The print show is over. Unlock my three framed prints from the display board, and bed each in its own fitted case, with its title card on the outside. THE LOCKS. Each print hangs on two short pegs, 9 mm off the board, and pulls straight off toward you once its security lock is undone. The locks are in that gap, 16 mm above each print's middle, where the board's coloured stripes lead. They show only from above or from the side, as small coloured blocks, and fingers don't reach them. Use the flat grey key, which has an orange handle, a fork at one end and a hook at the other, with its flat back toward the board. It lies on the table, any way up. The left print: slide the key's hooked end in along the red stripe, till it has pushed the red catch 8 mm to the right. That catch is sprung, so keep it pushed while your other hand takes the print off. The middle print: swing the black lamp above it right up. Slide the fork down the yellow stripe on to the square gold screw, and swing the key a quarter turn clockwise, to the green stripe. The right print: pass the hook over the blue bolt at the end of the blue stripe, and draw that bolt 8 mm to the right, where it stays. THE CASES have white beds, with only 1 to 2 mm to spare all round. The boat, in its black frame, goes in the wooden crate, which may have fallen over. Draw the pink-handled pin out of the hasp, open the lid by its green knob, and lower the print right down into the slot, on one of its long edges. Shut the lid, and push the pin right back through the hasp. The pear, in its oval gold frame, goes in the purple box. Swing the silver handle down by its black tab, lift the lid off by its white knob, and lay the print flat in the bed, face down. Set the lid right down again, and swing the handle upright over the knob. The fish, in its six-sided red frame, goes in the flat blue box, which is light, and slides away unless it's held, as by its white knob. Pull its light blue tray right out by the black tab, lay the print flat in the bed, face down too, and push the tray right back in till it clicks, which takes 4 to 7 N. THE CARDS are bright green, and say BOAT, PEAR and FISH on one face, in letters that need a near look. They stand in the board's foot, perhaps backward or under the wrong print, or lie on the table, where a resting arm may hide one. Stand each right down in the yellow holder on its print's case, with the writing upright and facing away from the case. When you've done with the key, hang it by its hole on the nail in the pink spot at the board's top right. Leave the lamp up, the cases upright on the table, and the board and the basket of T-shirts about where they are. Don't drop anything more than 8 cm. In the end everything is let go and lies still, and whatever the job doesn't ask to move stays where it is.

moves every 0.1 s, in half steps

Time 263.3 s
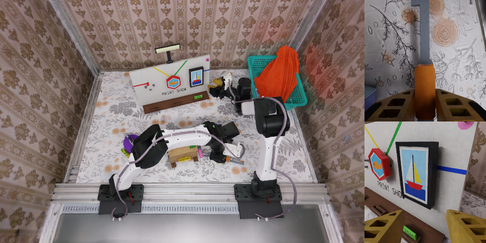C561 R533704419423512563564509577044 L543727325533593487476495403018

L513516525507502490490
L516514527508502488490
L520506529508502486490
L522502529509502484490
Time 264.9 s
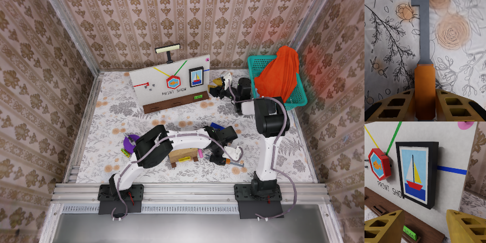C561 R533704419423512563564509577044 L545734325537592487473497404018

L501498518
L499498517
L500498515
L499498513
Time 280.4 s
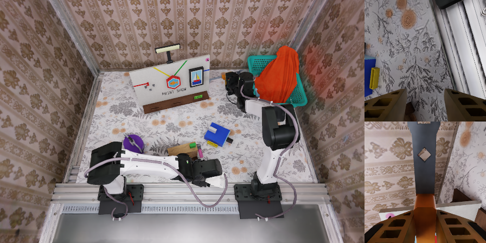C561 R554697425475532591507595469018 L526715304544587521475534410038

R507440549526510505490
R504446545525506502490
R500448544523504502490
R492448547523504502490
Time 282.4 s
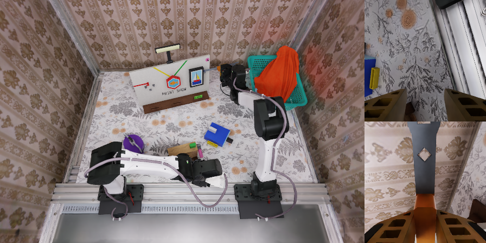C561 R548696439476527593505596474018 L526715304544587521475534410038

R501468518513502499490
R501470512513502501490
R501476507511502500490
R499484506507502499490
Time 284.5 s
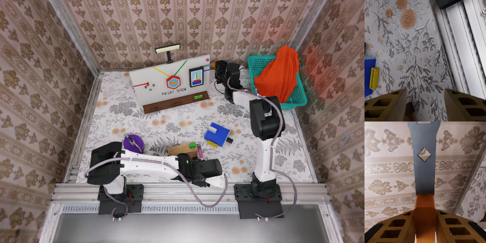C561 R540691440477520595506598480018 L526715304544587521475534410038

R459508488
R464508488
R464508488497504503490
R465508489496504505490
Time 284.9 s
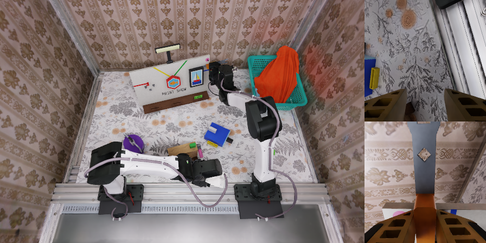C561 R533691438476520595507598481018 L526715304544587521475534410038

R475508491496504505490
R491510496496504505490
R504510502496504505490
R510518502496506505490
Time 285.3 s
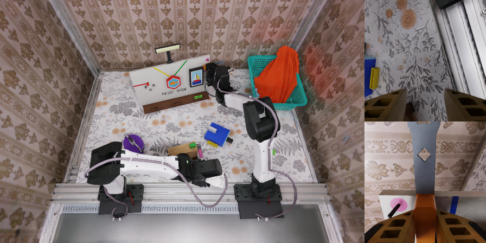C561 R529691437476521595508598481018 L526715304544587521475534410038

R509524500496504505490
R509526500498504505490
R508526497498502505490
R509528495498502505490
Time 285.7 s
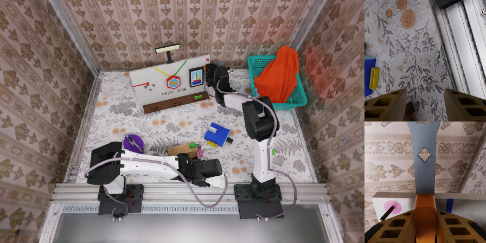C561 R530692437477520595508598481018 L526715304544587521475534410038

R510534491498502505490
R509536491495502507490
R509536491493502506490
R510530493493502506490
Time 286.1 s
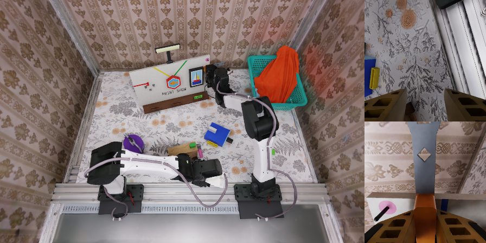C561 R530694437476520595507598481018 L526715304544587521475534410038

R508524492496502505490
R510524493496502505490
R510524493496502505490
R509522495494502504490
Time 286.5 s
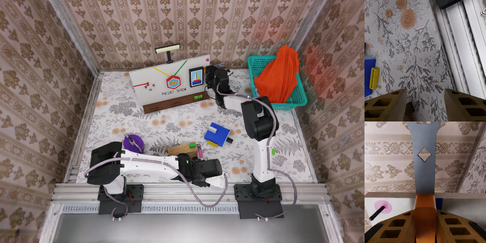C561 R530695436477520595506598481018 L526715304544587521475534410038

R508514497
R505508498
R503508499
R501506498
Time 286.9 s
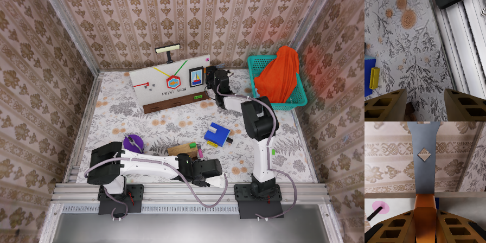C561 R530696436477520595504598480018 L526715304544587521475534410038

R501506498
R501506498
R501506498
R501506498
R501506498
R501506498
R499506497
R501506498
R506506501
R514506502
R516506503
R522506505
R524506504
R524504504
R520504504
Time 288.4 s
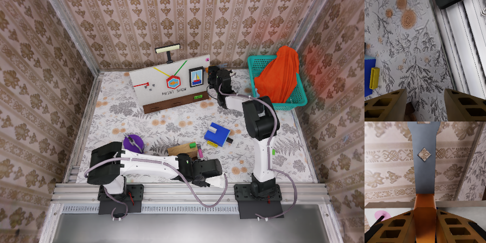C561 R533696437478520595503598480018 L526715304544587521475534410038

R516502503
R513502501
R509502500
R506502501
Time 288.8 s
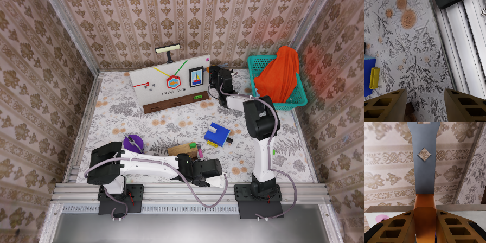C561 R534696438478520595503598480018 L526715304544587521475534410038

R504502500
R504502500
R504502500
R504502500
R504502500
R503502499
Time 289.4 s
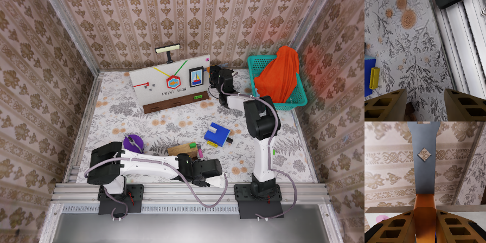C561 R535696438477520595503598480018 L526715304544587521475534410038

R503502499
R503502499
R503502499
hold
R503502499
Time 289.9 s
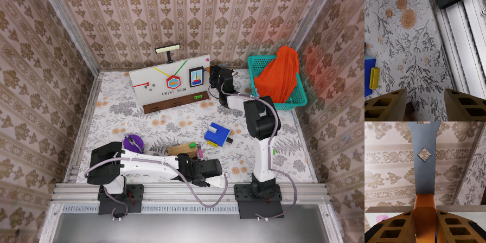C561 R535696438476520595504598480018 L526715304544587521475534410038

R503504499
R503504499
R503504499
R491502496
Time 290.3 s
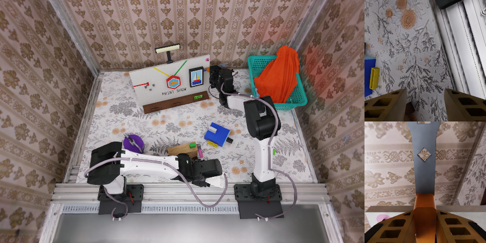C561 R535696438476520595505598480018 L526715304544587521475534410038

R481502494
R478490495
R476480496
R480468500
R479460504
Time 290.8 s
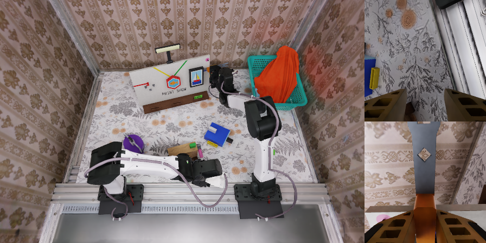C561 R535696437476523594506597477018 L526715304544587521475534410038

R479460504
R479460504505502502490
R479462504509502504490
R479462502509502504490
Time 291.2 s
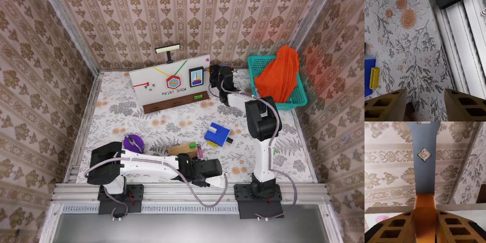C561 R535696438477526594507597475018 L526715304544587521475534410038

R479460502508502506490
R479462504509502504490
R481462503510502507490
R483462503510500507490
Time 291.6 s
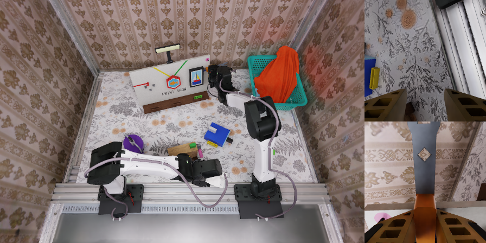C561 R533696437478527594508596475018 L526715304544587521475534410038

R489464504510500507490
R497464507510500507490
R501466507510502507490
R501466507509502509490
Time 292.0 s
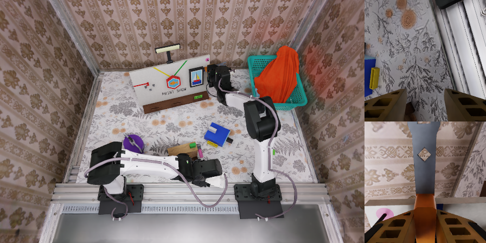C561 R532695437477526594508597475018 L526715304544587521475534410038

R502472505508502508490
R503474503508502506490
R503478503508502506490
R503480503507500505490
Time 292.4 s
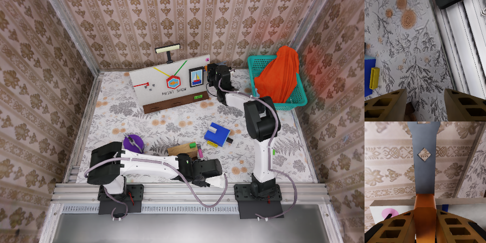C561 R532693438477524594506597477018 L526715304544587521475534410038

R502484501505500504490
R502490501
R500494500
hold
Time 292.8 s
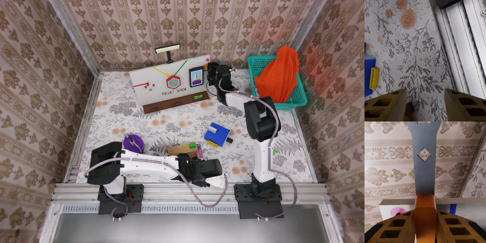C561 R532691438477522595505598479018 L526715304544587521475534410038

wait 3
R524504506
R549504513
R569502517
R581502520
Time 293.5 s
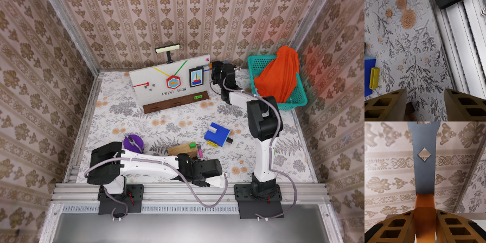C561 R540691440479522595503598479018 L526715304544587521475534410038

R575502518499494497490
R565504516500492496490
R542504510500490496490
R523504503500488496490
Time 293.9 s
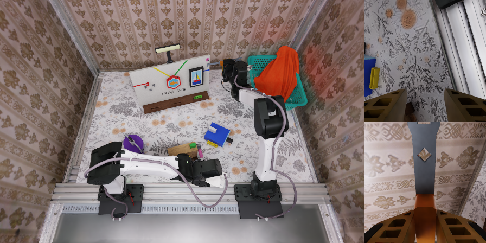C561 R553691443481521596502598479018 L526715304544587521475534410038

R507506499500488496490
R505508498500490496490
R509504475500490489490
R515500452503490484490
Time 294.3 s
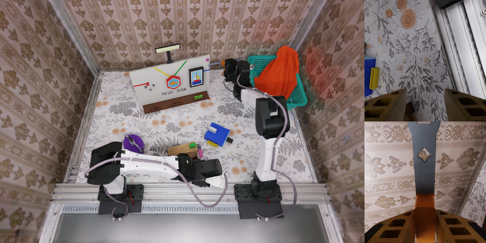C561 R554690442479521595503598479018 L526715304544587521475534410038

R510504448506488468490
R497508457509486456490
R483518470511484446490
R475536472509484440490
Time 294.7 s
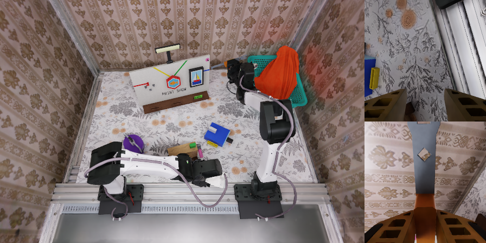C561 R556686437479518596520597486018 L526715304544587521475534410038

R474542469508486438490
R468538468508484438490
R469528471511486437490
R475524472512488438490
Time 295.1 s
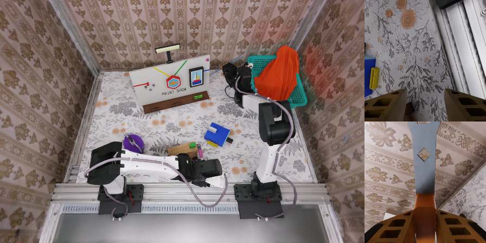C561 R551688433476519595546589494018 L526715304544587521475534410038

R479524473512490438490
R480528471511490437490
R480530471511490435490
R480532471511490435490
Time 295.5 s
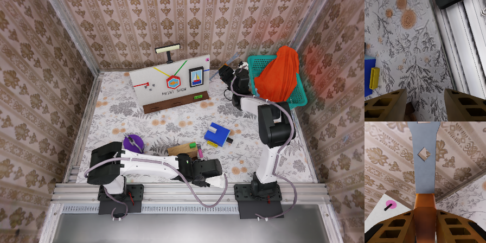C561 R548688430476518595567574503018 L526715304544587521475534410038

R482532472511490435490
R482532472511490435490
R482530472511490437490
R480530471511490437490
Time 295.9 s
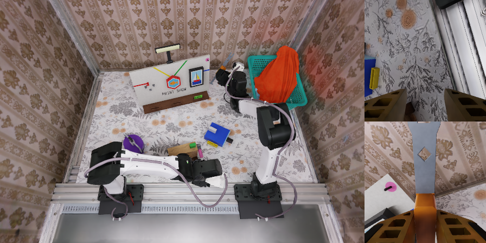C561 R545689427475518595584552512018 L526715304544587521475534410038

R480528471512490438490
R481530470511490435490
R481532470511490435490
R482532472511490435490
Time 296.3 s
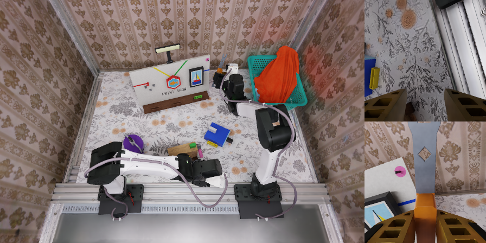C561 R541689424475517595594527520018 L526715304544587521475534410038

R482530472511490437490
R482532472511490437490
R483532470511490437490
R483532470511490435490
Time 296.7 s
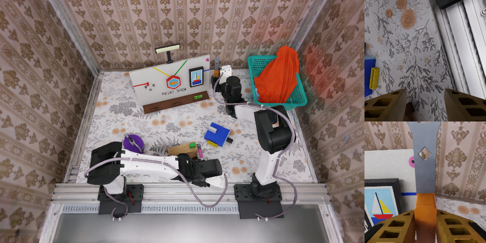C561 R538690421474517595596499527018 L526715304544587521475534410038

R488532482508494451490
R492532492504496467490
R497532501500500480490
R495536507495500487490
